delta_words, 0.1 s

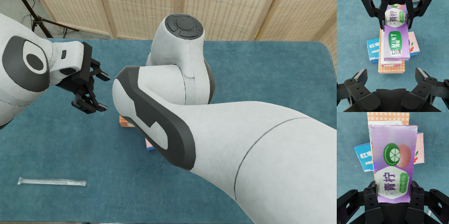R -44 658 287, -23 97 -1, 1 -1 -100, 48. L -170 626 297, 50 87 1, 2 0 -100, 85. Camera 852, 1 93 36, 100 -1 0

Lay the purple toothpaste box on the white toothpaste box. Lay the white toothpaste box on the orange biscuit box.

R right 5 down 13 away 13 tipright 1 close 40 L down 1 away 1 tipaway 0
